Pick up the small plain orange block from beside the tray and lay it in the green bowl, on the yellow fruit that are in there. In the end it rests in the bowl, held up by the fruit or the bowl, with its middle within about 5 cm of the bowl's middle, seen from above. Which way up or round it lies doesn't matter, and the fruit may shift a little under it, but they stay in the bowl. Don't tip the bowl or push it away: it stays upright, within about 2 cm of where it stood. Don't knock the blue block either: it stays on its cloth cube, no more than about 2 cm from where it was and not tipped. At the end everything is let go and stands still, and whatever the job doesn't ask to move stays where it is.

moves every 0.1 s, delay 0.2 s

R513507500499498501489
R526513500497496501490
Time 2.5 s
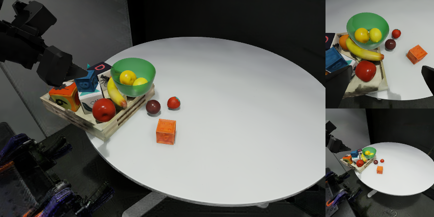C542 R450559345550566556575500434086

R540521500494492503500
R548525500492489504500
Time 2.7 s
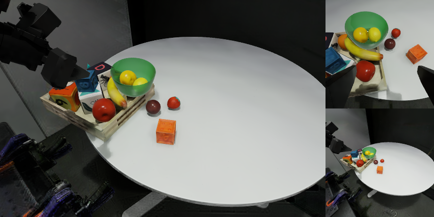C542 R457563344546569556577500436076

R552529499491487505500
R550529500490485505500
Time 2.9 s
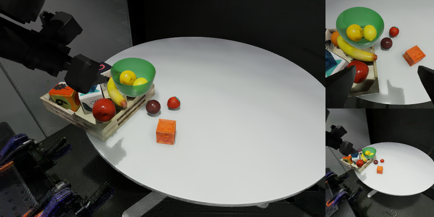C542 R467569344539574555582500442075

R549530501489485505500
R549532501489485505500
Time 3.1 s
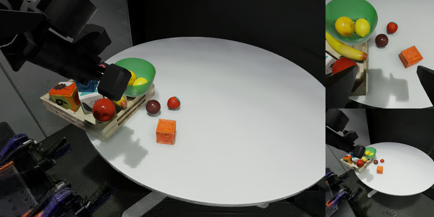C542 R475573343532578554586500449075

R546535502490486505500
R545538502491487505500
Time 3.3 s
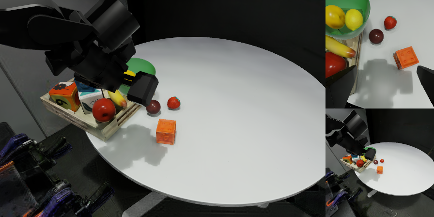C542 R485580344523583551591500458075

R538540504492490504500
R533540505494492503500
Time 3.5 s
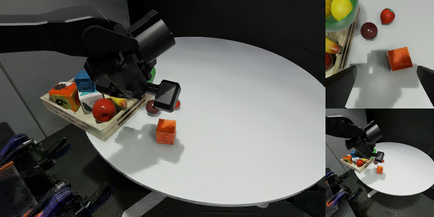C542 R496589344514587547595502469075

R520533506497495501500
R511526506
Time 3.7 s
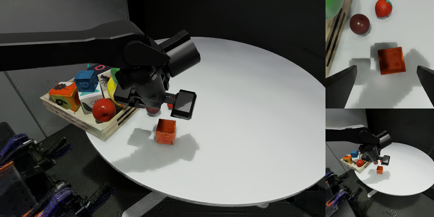C542 R502597345510589544596503473075

R504514503
R501505502
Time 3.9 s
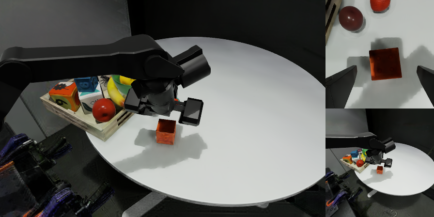C542 R504602346509589544597503474075

hold
hold
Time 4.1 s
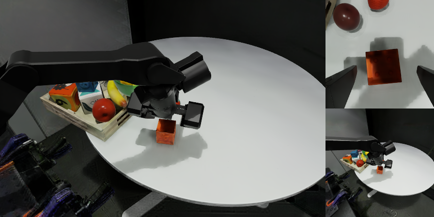C542 R504603346509589544597503475075

hold
hold
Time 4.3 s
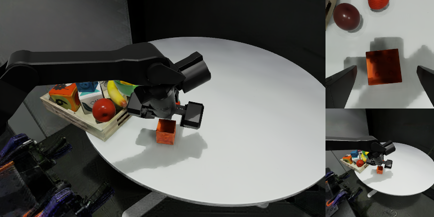C542 R504603346509589544597503474075

hold
R500509502
R499520504
R499526505500499501500
R500525505
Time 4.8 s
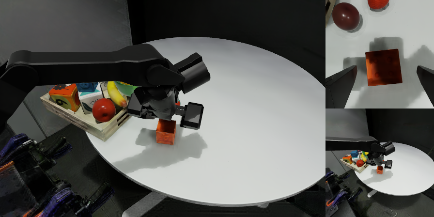C542 R503607347509589544597503475075

R500519505
R500516504
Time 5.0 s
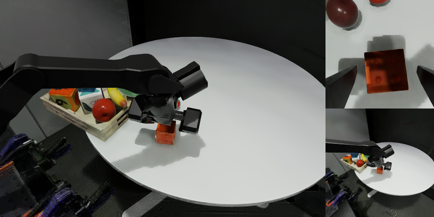C542 R503612347509589544597503475075

R500509503500499500494
R500505501500500500494
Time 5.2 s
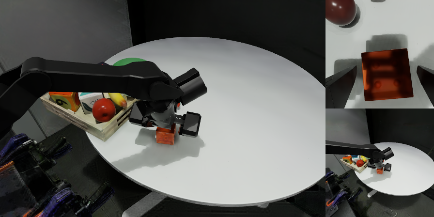C542 R503614348509589544597503475075

R500503500500500500488
R500502500500500500488
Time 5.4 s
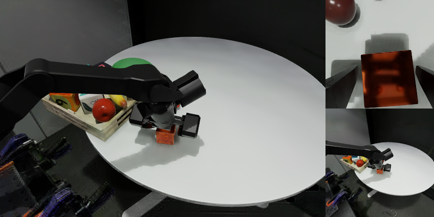C542 R503615348508589544597503475065

R500500500500500500488
R500500500500500500488
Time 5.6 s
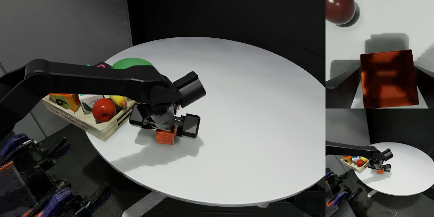C542 R503616348509589544597503475052

R500500500500500500494
R500500500500500500488
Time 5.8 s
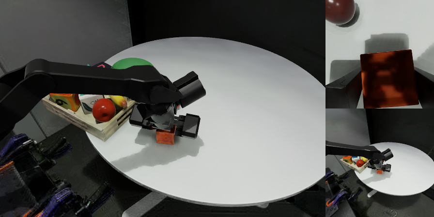C542 R503616349509589544597503475048

R500500500500500500494
R499486501500500500494
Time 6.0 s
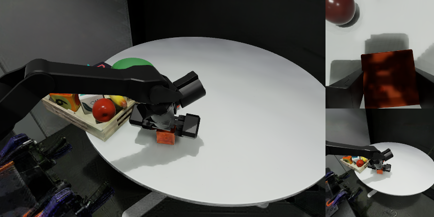C542 R503616349509589544597503475047

R497473503501501500488
R492456508506505497494
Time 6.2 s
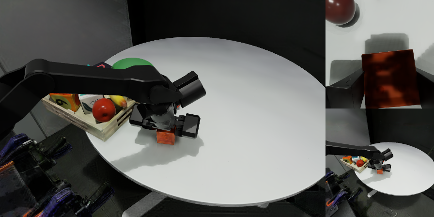C542 R503614349509589544597503475046

R487448513510509496494
R481448518512511495494
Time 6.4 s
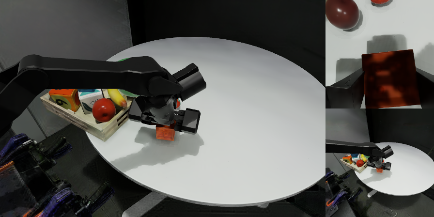C542 R502606349511588546596502473045

R479452519513512495504
R476456523513511495500
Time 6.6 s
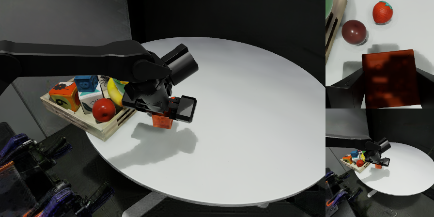C542 R499595353518584552594501465045

R475457525513511495500
R479466523510508496500
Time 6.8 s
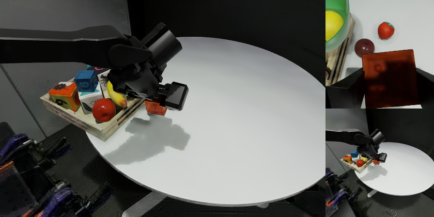C542 R494587358526578557591501458045

R484474519506506498500
R493487510502502499500
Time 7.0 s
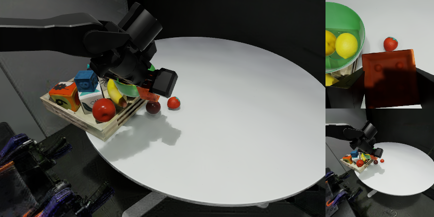C542 R489579364533572561587501451046

R498495503
hold
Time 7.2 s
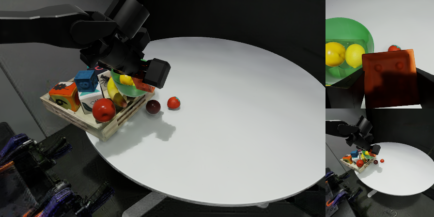C542 R487576366535571561586501450046

hold
hold
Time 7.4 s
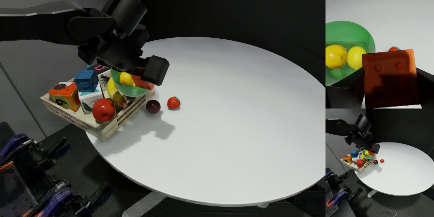C542 R488576365535571561586501450046

hold
R494498511502500499500
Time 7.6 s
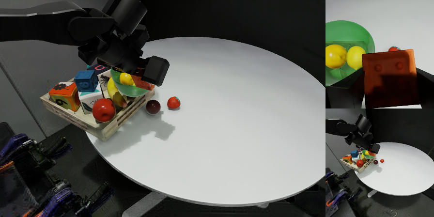C542 R488576365535571561586501450046

R489497521504499498500
R483499531508498496500
R481501535510497495500
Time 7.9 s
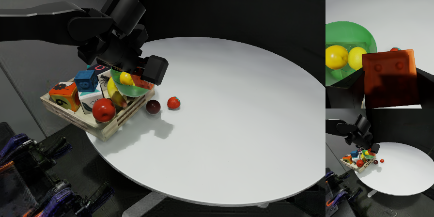C542 R485576371535568564587501451046

R483509532510497495500
R485515527509497496500
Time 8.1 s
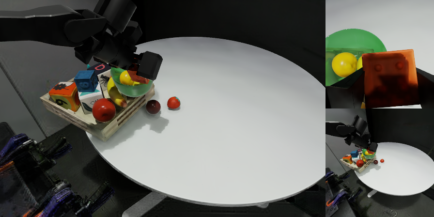C542 R482577377536564568588501452046

R491520517505499497500
R494523510
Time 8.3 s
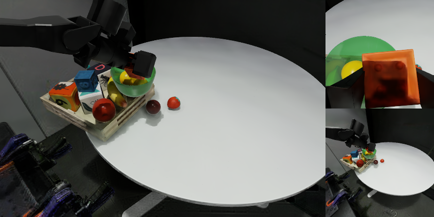C542 R479581383537557574589501455046

R497521503
R499519500
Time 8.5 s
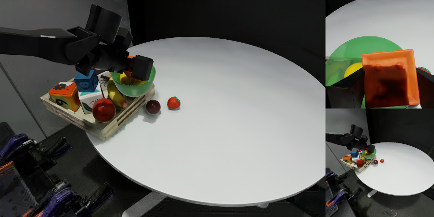C542 R478584385537556574589500455046

R500513499
R500509499
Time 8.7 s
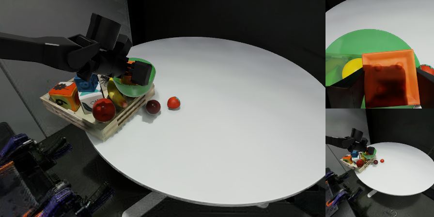C542 R477588384537556574589500454046

R500504499
R501502499
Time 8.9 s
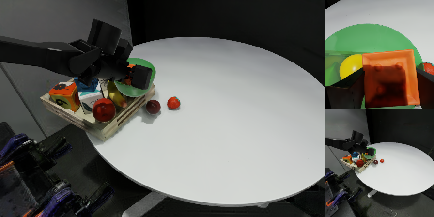C542 R477590384538556574589500454046

hold
hold
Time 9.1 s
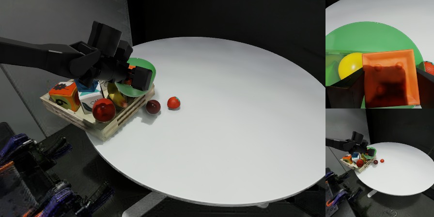C542 R477591384538556574589500454046

hold
R500501500501500500527
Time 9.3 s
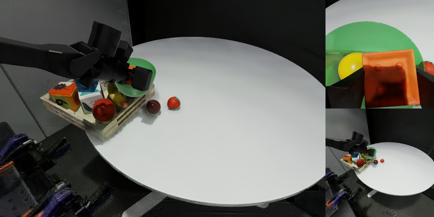C542 R477591384538556574589500454046

R500500501501500500527
R499500500500499500517
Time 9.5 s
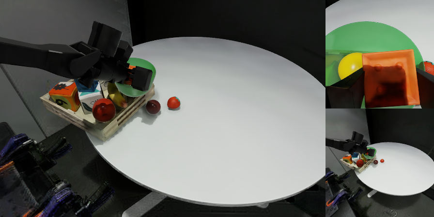C542 R477591384538556574589500454055

R500499499
R498490496
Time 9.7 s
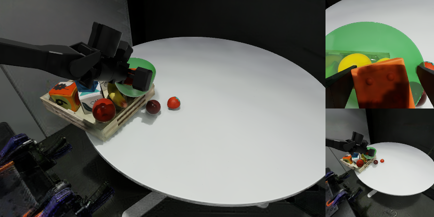C542 R477591384537556574589501455072

R496480493
R492467485501501500500
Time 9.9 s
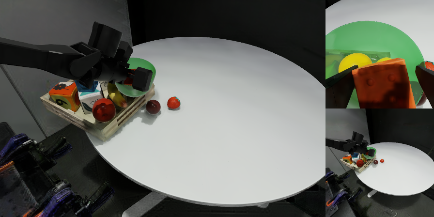C542 R477590384537556574589501455072

R490460478
R488458473501503500514
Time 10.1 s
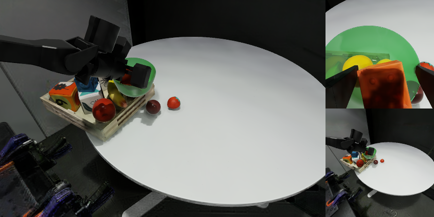C542 R475582380537556574589501454072

R486460471501504500514
R488469475500504499507
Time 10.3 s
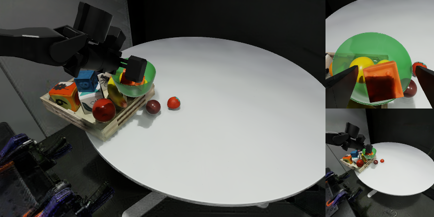C542 R474575376538556574588501453079

R490477481
R496489490
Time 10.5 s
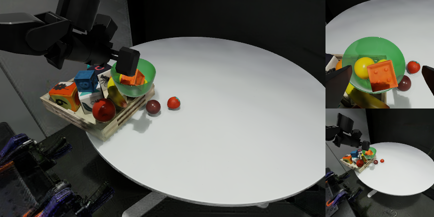C542 R471568371541555573587501451085

R499495497
hold
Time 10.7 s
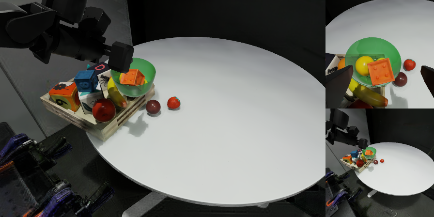C542 R470565368541555572587501450085

hold
hold
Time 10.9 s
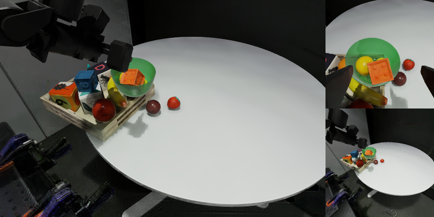C542 R470565368542555572587501450085

hold
hold
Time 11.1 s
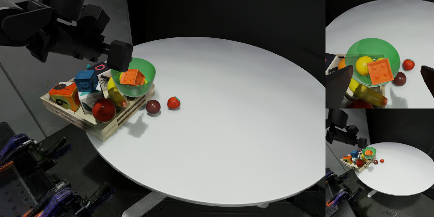C542 R470565368542555572587501450085

hold
hold
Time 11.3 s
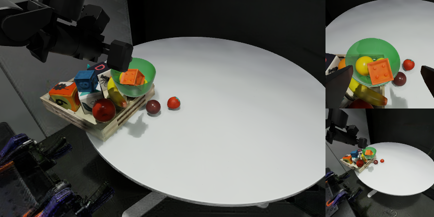C542 R470565368542555572587501450085

hold
hold
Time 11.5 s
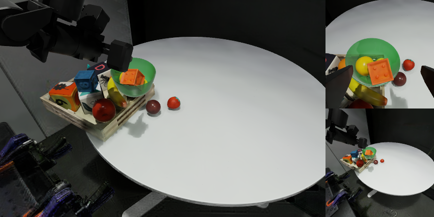C542 R470565368542555572587501450085

hold
hold
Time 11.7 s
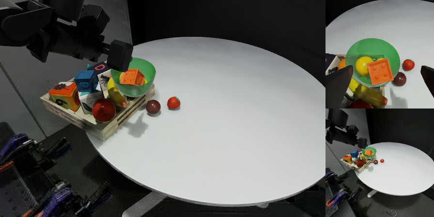C542 R470565368542555572587501450085

hold
hold
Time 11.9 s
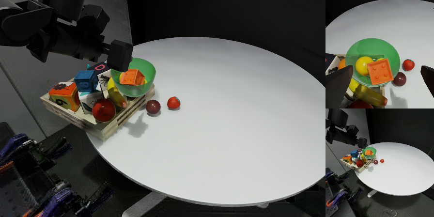C542 R470565368542555572587501450085

done
